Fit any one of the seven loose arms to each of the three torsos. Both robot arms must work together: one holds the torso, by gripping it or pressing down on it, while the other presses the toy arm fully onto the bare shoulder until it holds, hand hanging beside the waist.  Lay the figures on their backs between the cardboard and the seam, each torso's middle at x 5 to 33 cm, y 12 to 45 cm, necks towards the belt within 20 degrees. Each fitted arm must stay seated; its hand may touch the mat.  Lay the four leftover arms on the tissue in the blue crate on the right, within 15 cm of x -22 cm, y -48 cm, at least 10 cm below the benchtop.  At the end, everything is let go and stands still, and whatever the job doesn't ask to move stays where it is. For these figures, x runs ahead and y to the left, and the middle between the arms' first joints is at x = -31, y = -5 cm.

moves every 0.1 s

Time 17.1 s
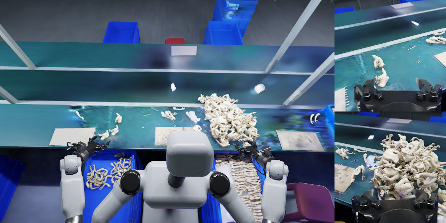C558 R622780371470560574593502537088e615748230 L397779375528560575593503463088e401741234

R495501503 L500502504499501501500
R490502506 L500504508498502501500
R477504513499499500500e510484503 L498509518495504503500e473473521
R467506519e515479507 L496513525493506504500e463464533
R453511524498498499500 L497518536490510506500
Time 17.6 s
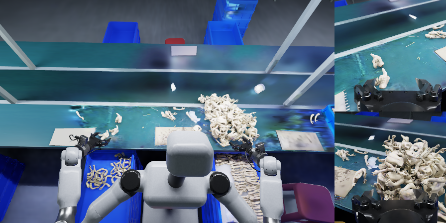C558 R613783377471561574593502536088e620744234 L397782384531567568590504456088e391733245

R446513527497499499500 L495522544489511508500
R439511531498498499500e533493535 L496523550488512508500
R439510531499497499500e538486544 L495523551487512508500e464481585
R440513529498497499500 L493523553487512508500e473487589
R441513529498498499500 L493524552487512508500
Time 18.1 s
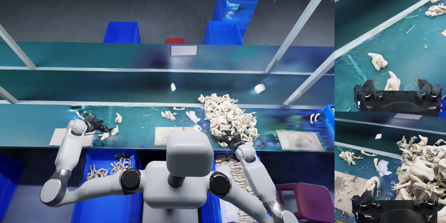C558 R586789394472564571593501536088e636740256 L396794408532584544577504436088e374725284

R441512530497498499500e539473582 L493523551488512508500
R441512530497498499500e534460595 L494521551489511508500
R443514529494497497500 L494518543491509506500
R445515528490497495500 L495514535492507505500
R448512532490497494500 L494510523495504504500
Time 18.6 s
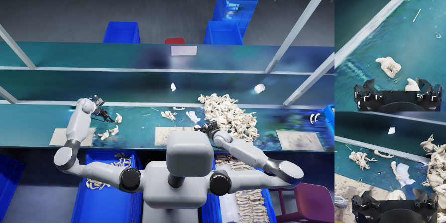C558 R557795409472573562592502539088e646721307 L394804428527593524564501423088e375726319

R448512534490497493500 L498505516497502502500e507492526
R449511536490498493500 L497503506e504491511
R449510536490498494500 L497500503
R450510536491498495500 L498499501
R450510537491499494500e434477563
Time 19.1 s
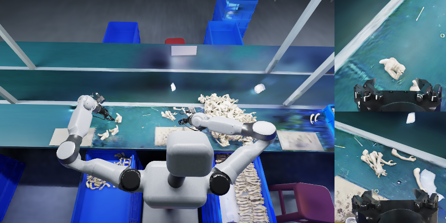C558 R530802425478586545590501543088e624706352 L393805431526594521563500423088e376724325

R457509533492499495500e438479549
R465505530494499496500
R481504521495500497500
R486502513497500498500
R494501508e485489505
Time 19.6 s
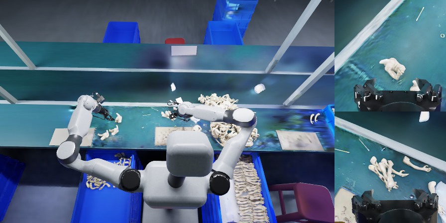C558 R516805434482592536590500544088e604700368 L393805431526594521563500422088e376724325

R497500503e491490501 Le500495500
R502499502 Le500495500
hold
hold
hold
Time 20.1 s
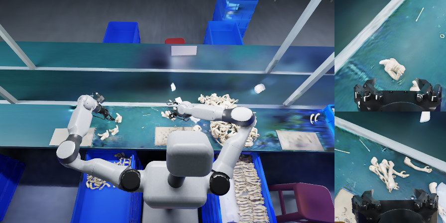C558 R516805435482592536590500544088e602698368 L393804431527594521563500422088e376723325

hold
hold
hold
hold
R499505502500500500460 L502506501
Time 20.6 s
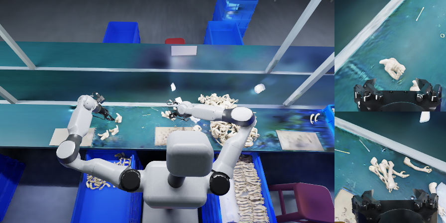C558 R516805435482592536590500544083e601698369 L393805431526594522563500422088e377723326

R498509504500500500460 L504512503
R496520507500500500462 L508526504
R494528510500500500481e482504511 L510535506
R494533511500500500492e478505512 L511539505
R495532513 L510539505
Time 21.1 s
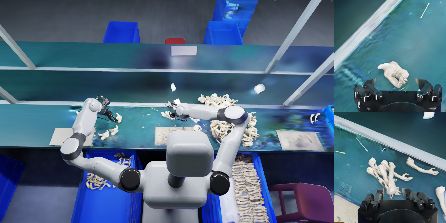C558 R514816440482591537590500544040e595701373 L398818435527594522563501422088e378726330

R496527511 L509535504
R496523507 L508531503e506501514
R497515506 L505522502e505497511
R498511503e490500504 L501514500
R498505502500500500460e492496502 L499505501500501500460
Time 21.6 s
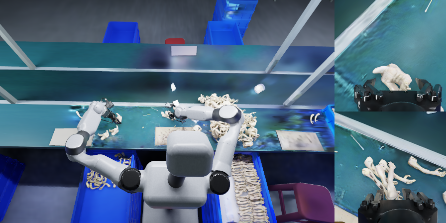C558 R512825443482591537590500544034e591706376 L401829437527594522563500422084e380727335

R499501501500500500460 L500502500500501500460
R499499501500500500472 L500502498499500500460
R499500499500499500480 L500502498499500500460
R499500499500499500480 L500502498499500500460
R499500499500500500480 L500502498500500500460
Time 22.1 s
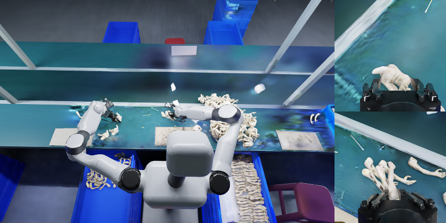C558 R512825443482591537590500544020e590705376 L401829437527594522562500422063e381727336

R500500499 L500502498
L500502498
L500502498
L500502498
L500502498
L500502498
L500502498
L500502498
L500502498
R500494500 L500498498
R500488500 L500494498
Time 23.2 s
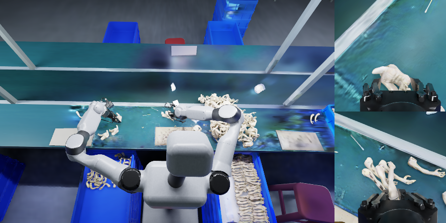C558 R512823443482591537590500544020e590704375 L401829437527594522562500422063e380727335

R498477499501498500490 L500484498
R496470497503496500490 L500475501
R491472493508491501490 L506471500501503500490
R487478489511486501490e507480490 L512471497501506500490
R483488480514482501490e508485491 L521474493501510499490e498486494
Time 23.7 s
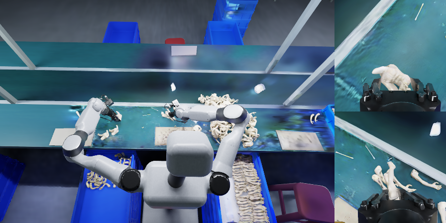C558 R508810442475585546582494556020e594697372 L404818435528594520558500418063e379724333

R482491479517479500490 L527478490502513499490e498487495
R481497473517477500490 L536484484502517499490
R481496476518477500490 L541487481502520498490
R482497475518478500490 L546490479501523498490
R482496476518478500490 L547491479502523498490
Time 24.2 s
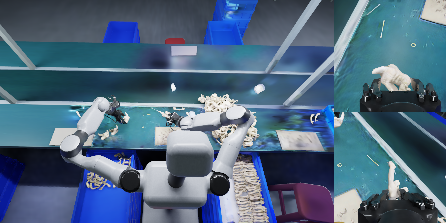C558 R498806432453566559554469578020e597695369 L422812426536593511528501404063e379720331

R482496477518478500490 L549491479502524498490
R483497478518478500490e504509502 L550491478502524499490
R483498478518478500490e503511503 L547491480502522499490
R484498479518479501490 L545491481502521498490
R483497480518479500490 L536493485501518498490
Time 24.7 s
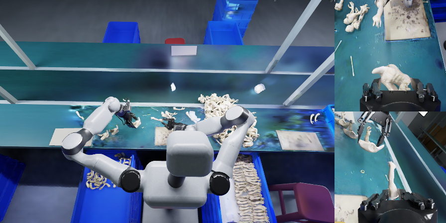C558 R487801421428544554522441578020e598698370 L445809415540592499490503401063e380719334

R483498481518478500490 L530494488501514499490
R483496483519478500490 L519495493501509500490
R485497484519479500490 L512495495501506500490
R483496483520479500490e495511506 L505496499501503500490
R483496484520479500490e496512506 L503497501
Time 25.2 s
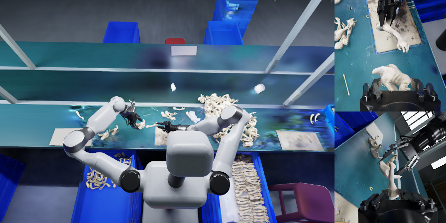C558 R477798411410528533494416554020e593701374 L452808411540591494478503402063e382718337

R483495485519479501490 L501498501e502493501
R482493486519479501490 L501498501e501492501
R482496487519480500490 L500498501
R482497489518481500490 L501498501
R481501496513485500490e493516506
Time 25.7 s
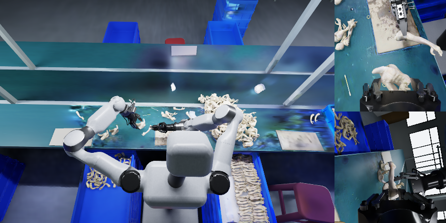C558 R468795402402521505480404520020e587704377 L452807412540591495478504403063e382716337

R480504503510490501490e496521506
R485505508506496501490
R488506509
R493504506
R497503503e503508501
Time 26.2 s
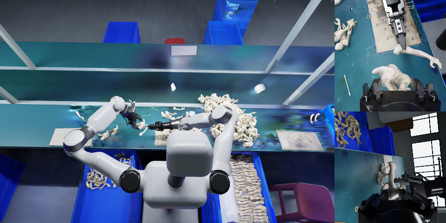C558 R462797404402521500480403511020e584710379 L452807412540591494478504403063e382716337

Re505506500
hold
hold
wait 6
R497503502502500500490
R494506505504501501490
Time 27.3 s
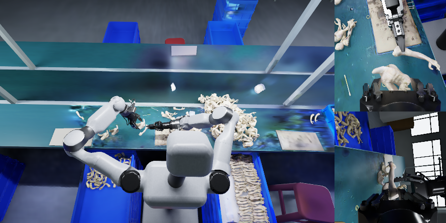C558 R461798405402521501480403510020e585712379 L452807412540591495478504403063e382716337

R492507507503502501490
R492507507502501501490e503517501
R492505508e505517501
R494504509
R493504506
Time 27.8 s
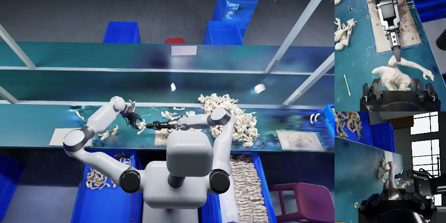C558 R457801408402519503481402507020e585719380 L451807412540592495478504403063e382716337

R493504506
R493505506e503513500 L502499499
R494504506e506514499 L502499499
R497502504499502497490 L504498499
R499502503497502495490 L506497498
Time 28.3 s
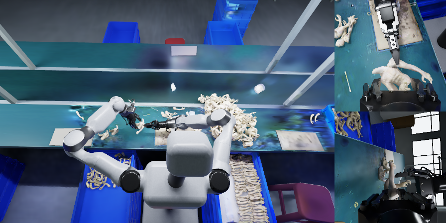C558 R455802410402521503479403509020e585722380 L450808412539592495479504402063e382716337

R499502502499505495490 L507497498
R499502503502508495490e510498497 L507497497
R500503501505506499490e512509497 L507497497
R500502501506503505490 L508497496
R500502501505500507490 L508497496
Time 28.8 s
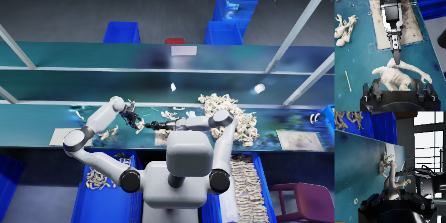C558 R455802410403520511480402505020e588724379 L450808413539592496479504402063e382716337

R500502501504497507490 L507497496
R500501501502494506490 L507497497
R500501502500492505490 L507497497
R500500502498492502490 L507497497
R500501502496493499490 L507497497
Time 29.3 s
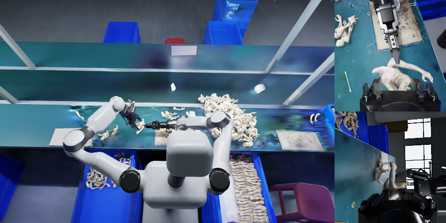C558 R455803410401512499488401504020e586729380 L450808413539592495479504402063e382716337

R500500502494495495490 L507497497
R500500503494497493490 L507497497
R500500503496501492490e504490499 L506497498
R500501503497504492490e509490498 L506497498
R499502502501507495490 L507497497
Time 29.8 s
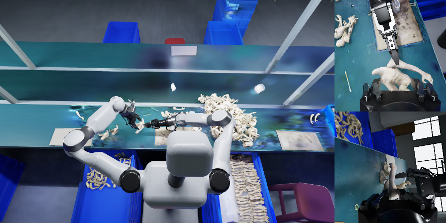C558 R455802410403522497477403512020e586725380 L450808413539592496479504402063e382716337

R500503502505508498490 L507497497
R500503501505505502490 L507497497
R501502501504501504490 L507497497
R502502501502500503490 L507497497
R503501500 L507497497
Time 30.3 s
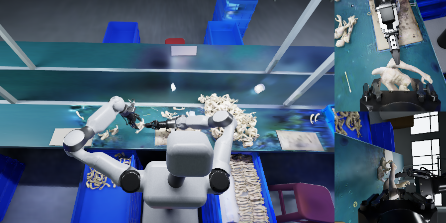C558 R455802410402519503481402507020e588726379 L450808412539592495479504402063e382716337

R503500499 L506497497
R503500499 L505497498
R502500500e506502498 L504498498
R502500500e506502498 L504498498
L503499499
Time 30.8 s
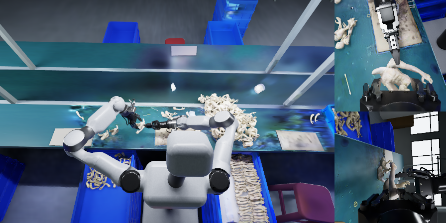C558 R456802409402519503481402507020e590726379 L451808412540592495478504402063e382716337

L502499499
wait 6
R500501500500500499516
R500501500500500499516
R500501500500500500514
R501501501500501500505
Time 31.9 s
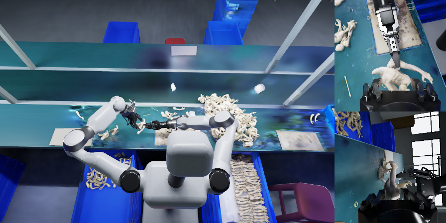C558 R456802409402520503480402507034e590726379 L452807412541591495478504403063e382716337

L498501500
L498501501
L498501501
L498501501
L498501501
L498501500
R505499500
R511498500
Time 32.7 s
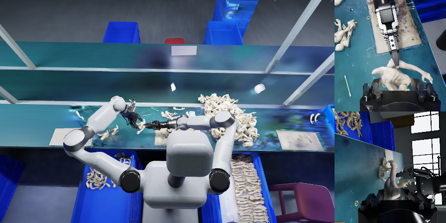C558 R457802410402520504481402507035e591726378 L452807412540591495478504403063e382716337

R522496501498502500500
R530495502496504500500
R531497506490508499500 L498501503500498500490
R527499507486512499500 L496502506500496500490
R523500509483516499500 L491504513500492500490
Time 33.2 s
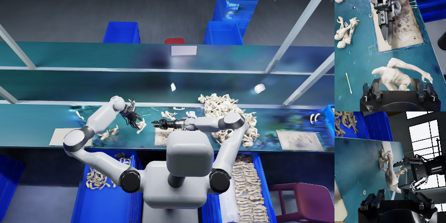C558 R472801414404522516482405526035e603722373 L451807414540592496481504402063e382716338

R522503511480519499500 L488506518499488500490
R520503510479519499500 L482509527499483501490
R519502510479519499500 L479511533499480502490e505499509
R518500512479519499500e520498487 L476512536499477502490
R518500512479519499500e518498487 L475512537498476502490
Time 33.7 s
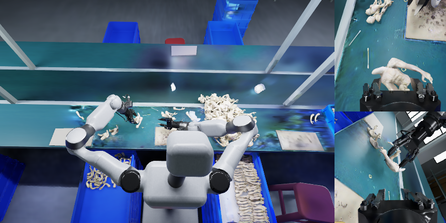C558 R484803421415536539497423564035e613720366 L441812428537593508515502401063e384717341

R519500512479519499500 L475513537498477502490
R518500511479519499500 L477513536499479502490
R519499513480520499500 L482515529500482501490
R518499513480519499500 L485517524500485501490
R518499514480519499500 L491521515499491500490
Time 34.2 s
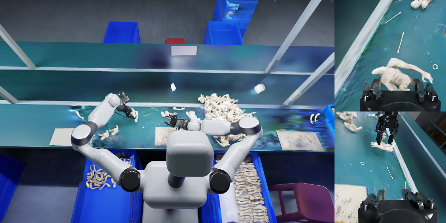C558 R495805428433555549524453585035e618717362 L431820443531594517546501411063e387720347

R519499516480520499500 L495522510499495500490
R519500515480520499500 L498520504e506502508
R520499517480519499500 L501516502e505499506
R520499518481519499500 L500511501
R520498519481520499500 L500506501
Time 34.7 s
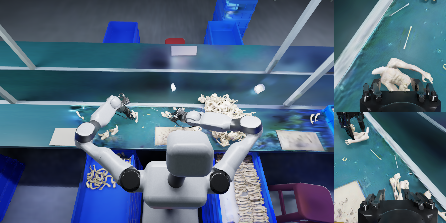C558 R506807434452575545555486582035e616714363 L430828444530594517548501413063e390722350

R517499517483518499500 L501503501
R514498517486515499500e484481508 L501501501
R510499512491510499500e484476507
R509498511496506498500
R506500506498503499500
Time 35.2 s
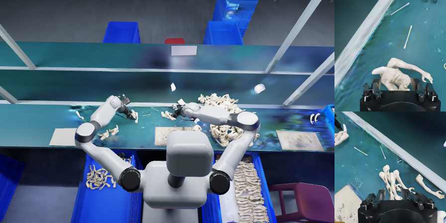C558 R511807439461584538570500571035e611708366 L430828445530594517548501413062e390722350

R502500503e496494501 Le502495502
Re497494500 Le502494502
hold
hold
hold
hold
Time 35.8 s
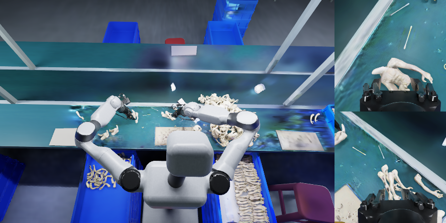C558 R512807440461584538570500571035e610707366 L430828445530594517548501413062e390721351

R498503502 L500500500500500500526
R497506503 L501500500500500500526
R494515505e484494509 L501500500500500500523
R491521508e478494512 L501500500500500500508
R491524510 L499495499
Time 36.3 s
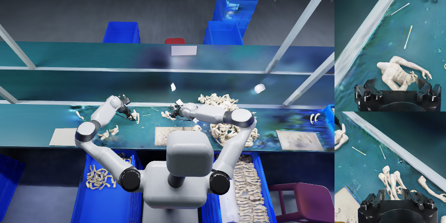C558 R508813442461584538570501571035e604706370 L430828445530594518548501413087e390720350

R492524512 L497490498
R491526511 L492477495
R491525511e479507512 L488467492e493480485
R493520509e481503509 L485455492e491475481
R497515507 L484450491
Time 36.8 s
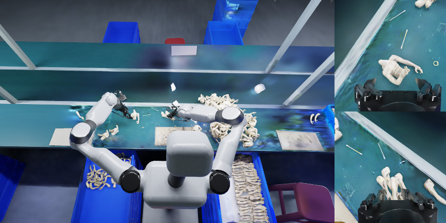C558 R503823447461584538570501571035e595710375 L426813442530594517548500412087e387713345

R499510506 L484454492
R498508503 L486459493
R499504502501500500465 L490472494
R500502500501500500465 L493482497
R502501500500500500476e496494500 L497493497
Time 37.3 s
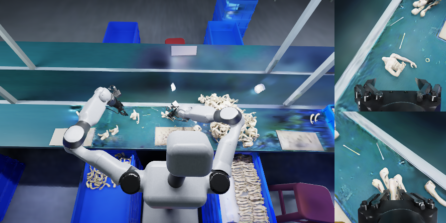C558 R502826448461584538570500571016e593712376 L421798439530594518548501412087e385708339

R502501499500500500484e496494500 L498498499e501494498
R502501499500499499484 L499501498e501494499
R501501499500500499484
hold
hold
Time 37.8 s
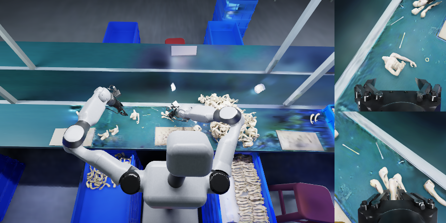C558 R503826448461584538570500571016e593711376 L421798439530594518549501413087e385706339

hold
hold
hold
hold
R500495500 L503501501501500500460
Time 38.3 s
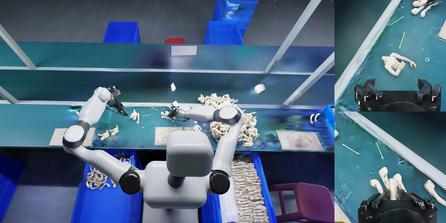C558 R503826448461584538570500571016e593710376 L421798439530594518548501413083e385706339

R500489500 L507501502501500499460
R504477497500499500490 L517502503500501498460
R508468494500498500490 L524504506500502498460
R516467485499497498490 L537506509501503497471
R523472475498496497490e517466481 L543507510502504496483
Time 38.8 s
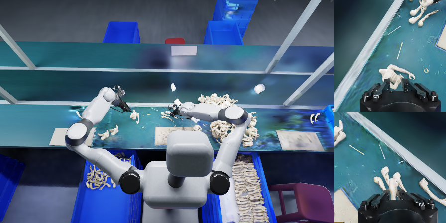C558 R508815443462585535568500573016e599701371 L433800442534592519546501411020e388707343

R534479465498494496490e522464475 L549508510501504495495e514497520
R541485458497493495490 L552508511501504495500e517496523
R545488454496493494490 L551509511501505496500
R544488453497492494490 L551509511501505495500
R544487453497492494490e521468462 L551509512502504495500
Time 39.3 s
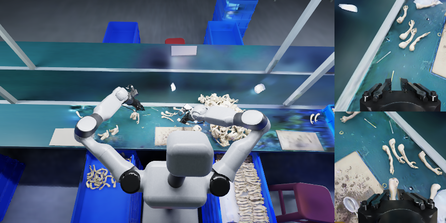C558 R529808421467591525558499582016e612687355 L459803448544588518539500408018e396708354

R544488452496493495490e516465460 L551508513502504495500
R545487454497493494490 L552508512501504495500
R546488454497493494490 L551508513502504495500
R543487453497492495490 L551508513502504495500
R544487454497492495490e509474452 L551508513501504495500e527508524
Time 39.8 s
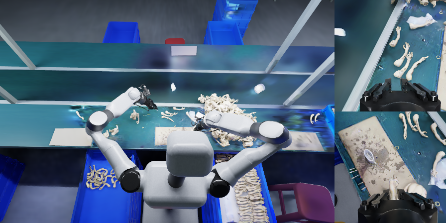C558 R551802396473595515546499589016e622676333 L485807453553583517532499405018e406713365

R544488454497493495490e501470452 L552508514502504495500e529509524
R546488455497493493490 L549509514502504496500
R542495454497494496490 L547509512501503496500
R539501454499495499490 L546507513501503496500
R534514451500496504490e510498449 L538506511502503496500
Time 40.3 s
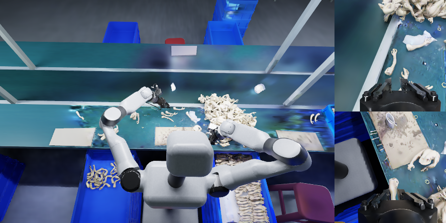C558 R573800373478597508535500594016e625668308 L509811459560579516525500403018e420718375

R529523451502497506490e507500454 L530505509501502497500
R530528448501498507490 L518503507500501498500
R527529449502498508490 L513501505
R530530451502499508490 L505500503
R530530450501499508490 L502500501
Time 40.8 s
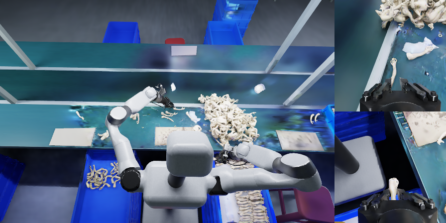C558 R587815347464593510529501596016e627669293 L517812461562577515523500403018e426721378

R533531451502499507490
R534531451502499507490
R534531451501499507490
R535532451501498506490
R532535455501498505490
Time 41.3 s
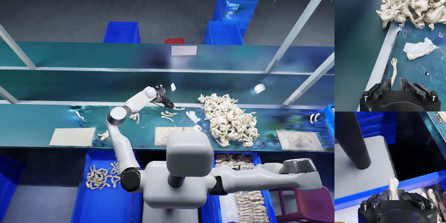C558 R601830322451587512524500597016e633677293 L517812461562577515524500403018e426721378

R530537460501499505490
R523543471501500504490
R519548480501500502490
R509552491
R506555496
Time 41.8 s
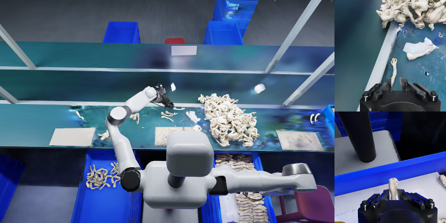C558 R608850311446583513523500597016e644697294 L517812461562577515524500403018e426721378

R504548500
R505541500
R505527501
R503517501
R504507501
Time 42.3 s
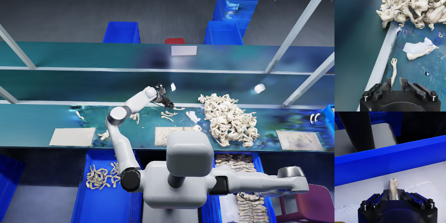C558 R608868310446583513523500597016e648714295 L517812461562577515524500403018e426721378

R502503501
R502501502
R502501502
R502501502
hold
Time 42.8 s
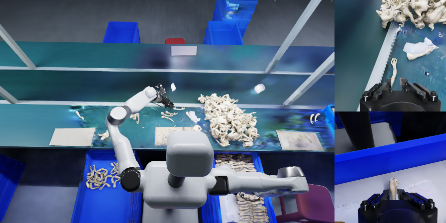C558 R609868311447584513523500597016e648715295 L517812461562577515524500403018e426721378

hold
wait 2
R500500500500500500515 L502503500
R500500500500500500515 L505505501
R500500500500500500513 L511512503
L514517505501500499500
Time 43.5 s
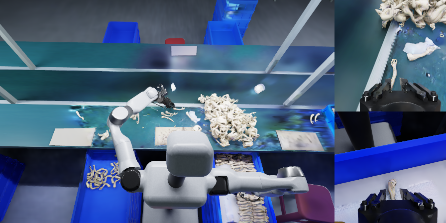C558 R609868311447584513523500597030e648714295 L520815462562577515523500403018e429723379

R500495500 L517522505
R500489500 L517523505
R499475500 L518522506
R498464500 L517521506
R498453500 L513517506501501500500
